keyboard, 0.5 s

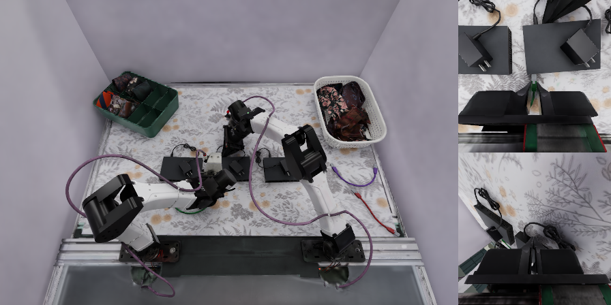R -42 934 562, -56 83 1, 82 56 12, 0. L -76 923 415, 2 71 70, 100 0 -3, 12. Camera 950, -2 85 52, 100 2 0

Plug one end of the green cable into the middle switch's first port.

R> a5 s2 L> d1 r3 w7 i1 q1 x12
